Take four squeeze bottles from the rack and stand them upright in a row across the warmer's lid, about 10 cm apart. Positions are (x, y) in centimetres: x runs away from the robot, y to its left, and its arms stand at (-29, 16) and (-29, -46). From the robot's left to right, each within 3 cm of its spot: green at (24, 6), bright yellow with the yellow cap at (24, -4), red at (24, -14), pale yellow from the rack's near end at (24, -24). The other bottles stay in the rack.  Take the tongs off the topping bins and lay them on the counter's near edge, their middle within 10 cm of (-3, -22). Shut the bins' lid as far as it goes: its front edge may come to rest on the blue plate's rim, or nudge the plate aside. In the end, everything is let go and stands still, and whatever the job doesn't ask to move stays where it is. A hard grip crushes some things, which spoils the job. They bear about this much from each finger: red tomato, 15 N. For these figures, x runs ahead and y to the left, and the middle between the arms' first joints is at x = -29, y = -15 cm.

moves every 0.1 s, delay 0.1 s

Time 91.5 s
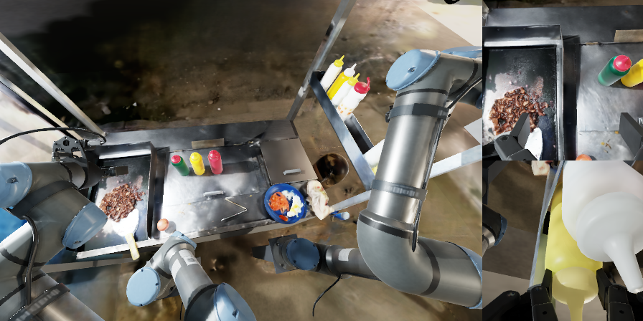C562 R653616314527587459585498552044 L397644311492587548599501515088

R497510500498501502490
R496507500
R496510500498500502490
R496508500
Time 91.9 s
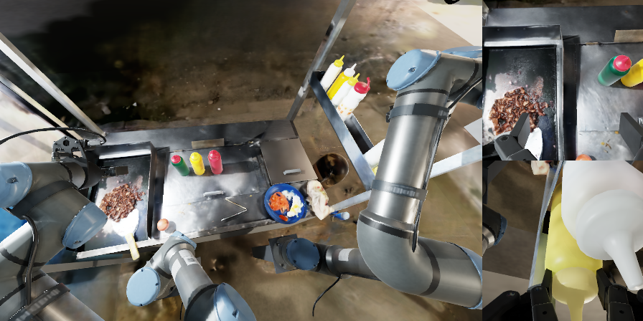C562 R653616314527587459585498552044 L397644311492587548599501515088

R496509500
R495507499
R494512499498501503490
R494507499499501503490
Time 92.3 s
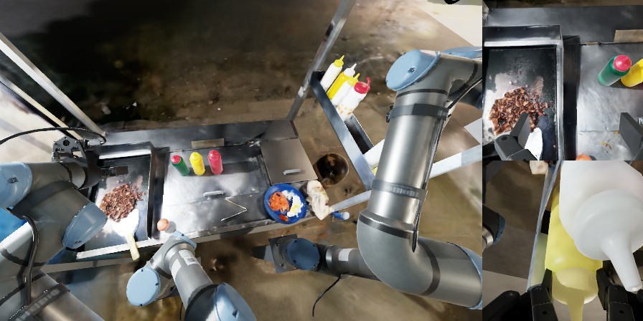C562 R653615314528587459585498552044 L397644311492587548599501515088

R494510500498501503490
R494508500499501503490
R495509500498501502490
R495508499498501502490
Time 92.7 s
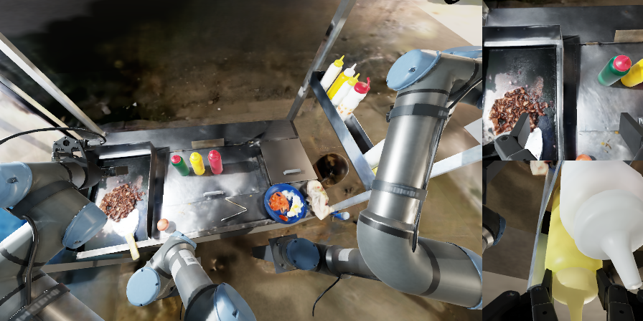C562 R653616314527587459585498552044 L397644311492587548599501515088

R495508500498501502490
R495508499498501502490
R495509500498501503490
R495508500
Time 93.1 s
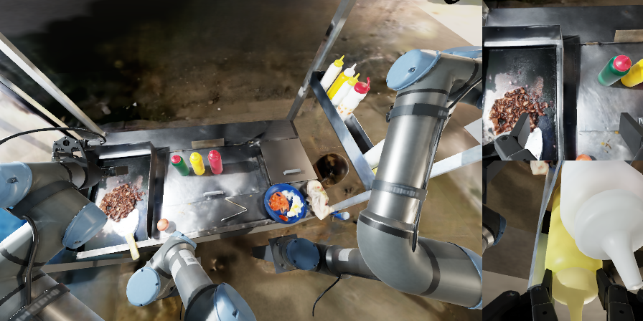C562 R653615314527587459585498552045 L397644311492587548599501515088

R495509500498500503490
R495508500
R495509500
R495508499
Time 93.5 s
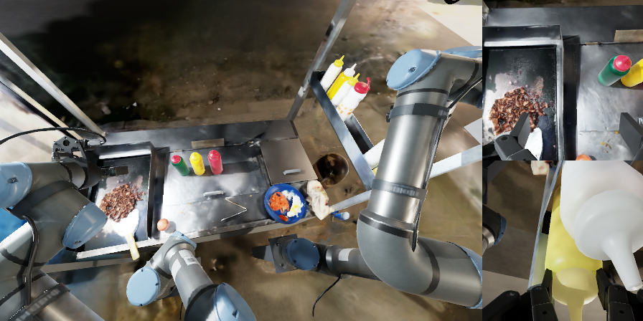C562 R653615314527587459585498552044 L397644311492587548599501515088

R495510500
R495507500
R495510500498501502490
R494508500
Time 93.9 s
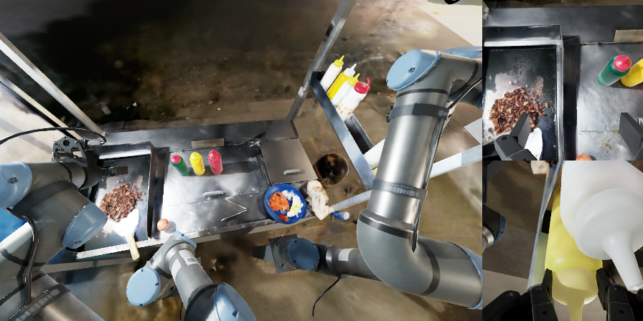C562 R653615314527587459585498553044 L397644311492587548599501515088

R495509500
R495507500
R495510501498501502490
R495507500
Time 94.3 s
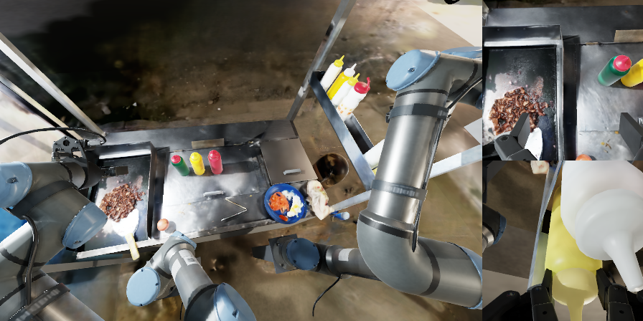C562 R653616314527587459585498552044 L397644311492587548599501515088

R496506501
R495510500499501503490
R495508500
R495510501
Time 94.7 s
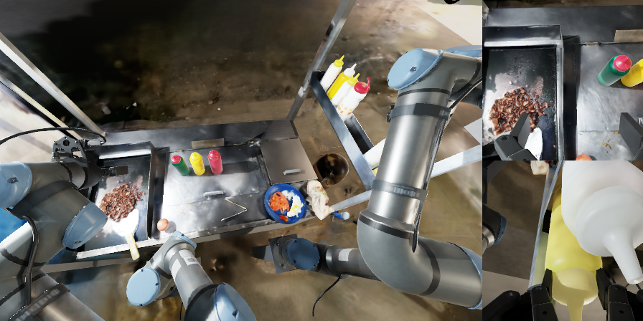C562 R653615314527587459585498552044 L397644311492587548599501515088

R495507500
R496510501
R495507500
R496510501
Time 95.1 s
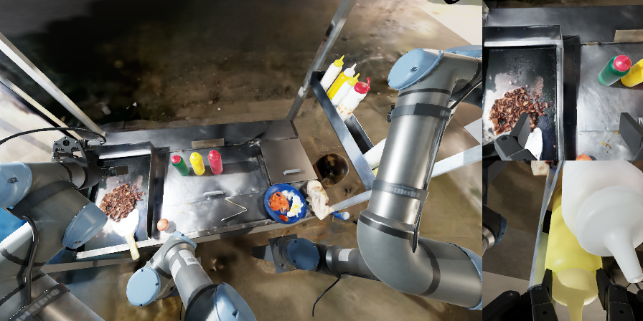C562 R653615314527587459585498552044 L397644311492587548599501515088

R495507500
R496510501
R495507500
R496507501
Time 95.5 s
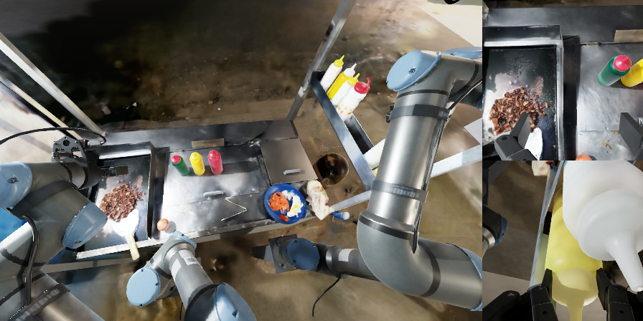C562 R653616314526587459585499552044 L397644311492587548599501515088

R496509500
R497507501
R496508500
R497508501
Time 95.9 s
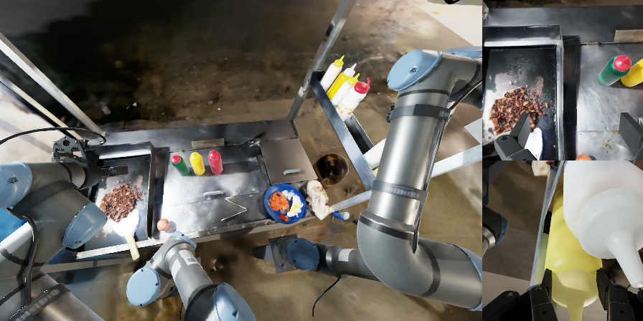C562 R653616314526587459585499552045 L397644311492587548599501515088

R496507501
R497506501
R497507501
R497506501
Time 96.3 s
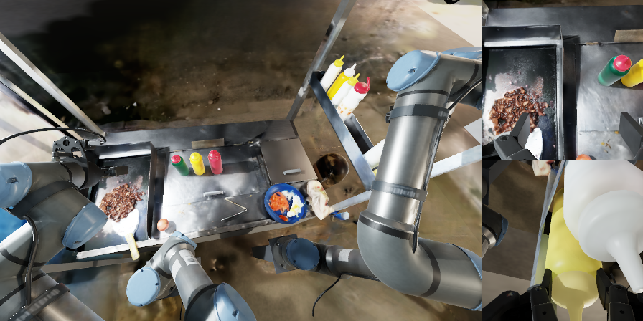C562 R653616314526587459585499552045 L397644311492587548599501515088

R497507500
R497504500
R497509500
R497507500
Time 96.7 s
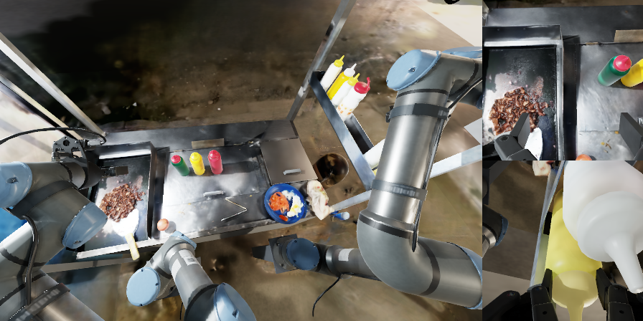C562 R653616314526587459585499552044 L397644311492587548599501515088

R498505501
R497509501
R497506500
R497509501
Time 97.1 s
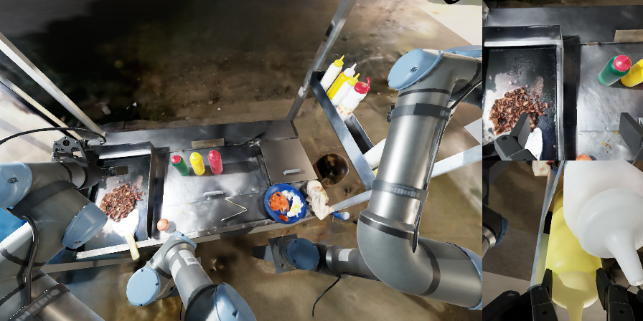C562 R653616314526587459585499552044 L397644311492587548599501515088

R497506500
R497509501
R497506500
R497508501
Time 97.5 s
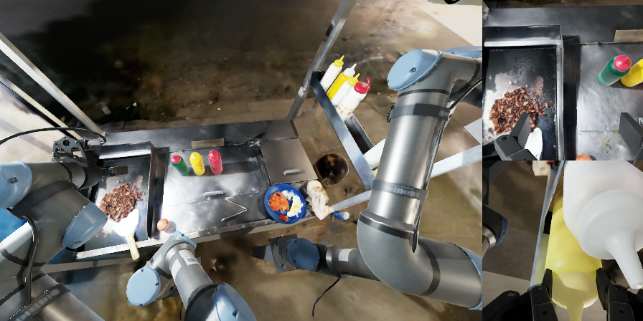C562 R653616314526587459585499552044 L397644311492587548599501515088

R497507500
R497506500
R497507500
R497506500
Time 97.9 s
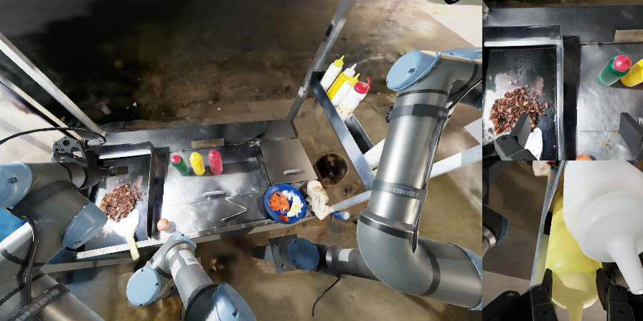C562 R653616314526587459585499552044 L397644311492587548599501515088

R497507500
R497506501
R497507500
R497506501
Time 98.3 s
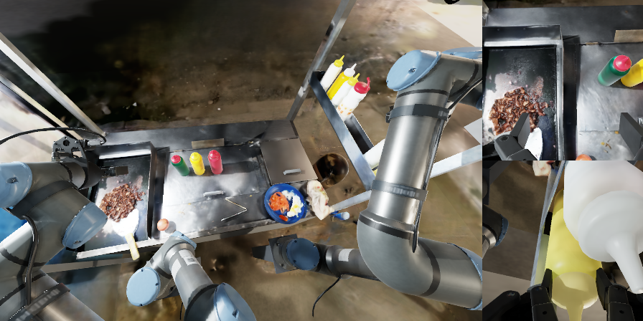C562 R653616314526587459585499552044 L397644311492587548599501515088

R497506500
R497507501
R497506500
R497504501
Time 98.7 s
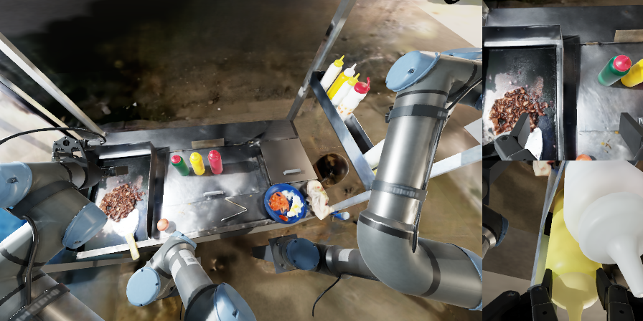C562 R652616314525587459586500552044 L397644311492587548599501515088

R499508499
R498503502
R498506500499500500460
R498503502499500501460
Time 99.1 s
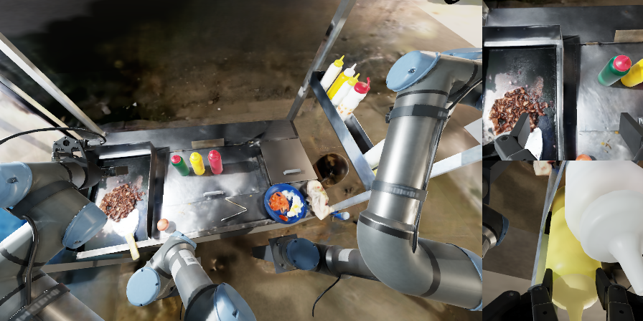C562 R652616313526587458585500552044 L397644311492587548599501515088

R498504501499500501460
R498503502
R498507500
R499502500
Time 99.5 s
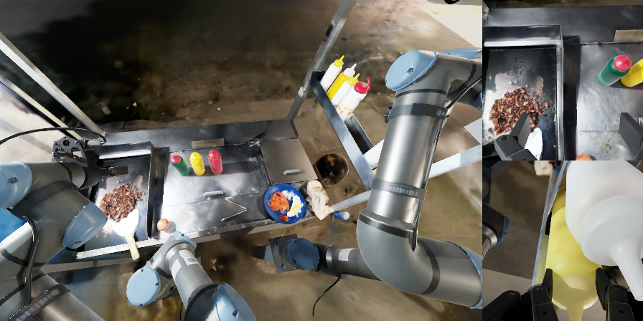C562 R652616314526587458585500552044 L397644311492587548599501515088

R499506500
R499502501
R499505499
R500500500
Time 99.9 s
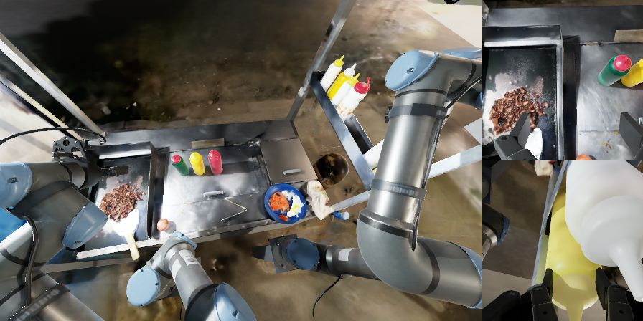C562 R652616314525587458585500552044 L397644311492587548599501515088

R500500500
R500496501
R500502501
R500504499
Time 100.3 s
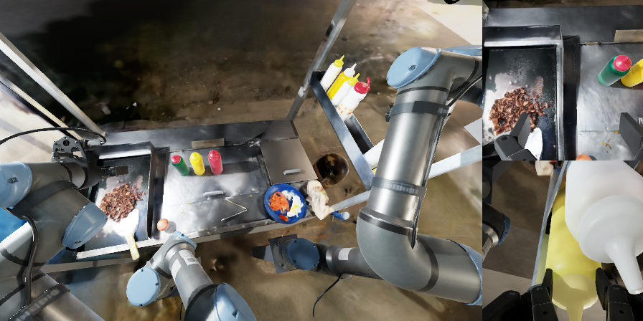C562 R652616314525587458585501552044 L397644311492587548599501515088

R500504499
hold
hold
hold
R500501500500500500520
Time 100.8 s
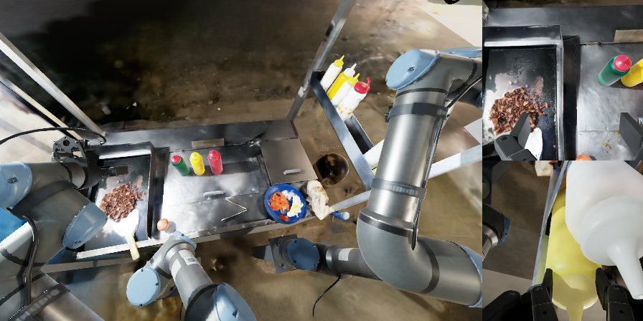C562 R652616314525587458585500552044 L397644311492587548599501515088

R500501500500500500520
R500501500500500500520
R500501500500500500515
hold
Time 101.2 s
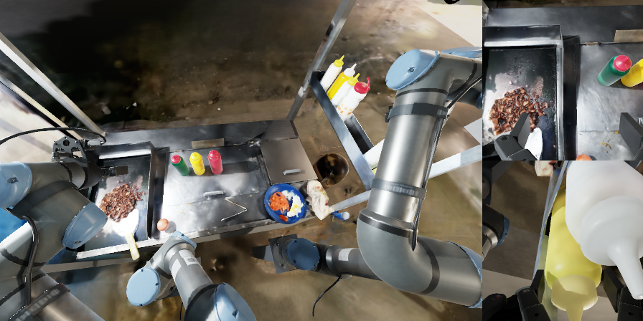C562 R652617314525587458585500552062 L397644311492587548599501515088

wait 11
R501496499
R501492499
R502491496500500500494
R503493494500500500494
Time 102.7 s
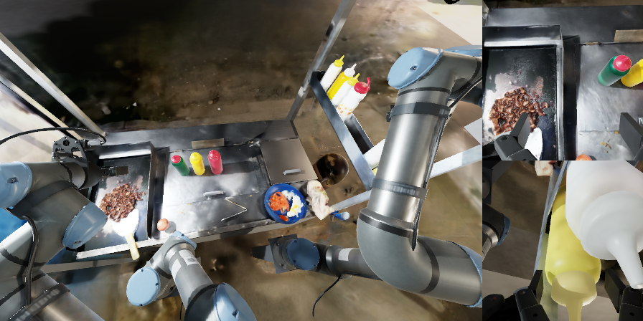C562 R652615314525587458585500552064 L397644311492587548599501515088

R503496495500500500489
R501497498500500500495
R500498500500500500460
R500499500500500500460
